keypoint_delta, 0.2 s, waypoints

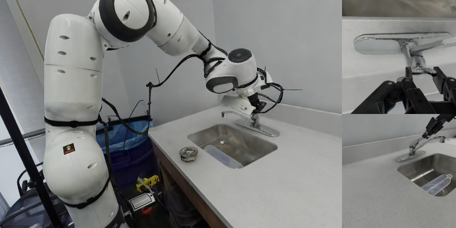R 334 299 747, 34 78 53, -58 -27 77, 36. Camera 430, -6 32 94, 99 17 0

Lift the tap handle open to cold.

R498503500514517471465493530
